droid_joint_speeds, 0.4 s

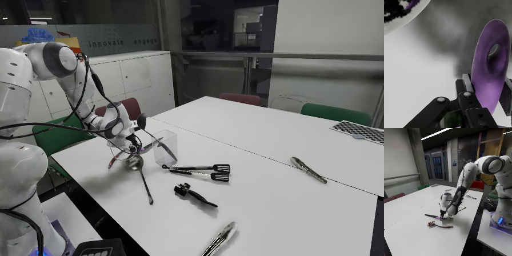R joints 39 36 -6 -122 17 174 -5, 543 310 22, 25 12 -96, -39 92 1, 27. Camera 33 -653 643, 65 63 -42, 68 -73 -5

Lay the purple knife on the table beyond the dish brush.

[0.01, 0.01, -0.01, 0.00, 0.01, 0.01, 0.00, 1.00]
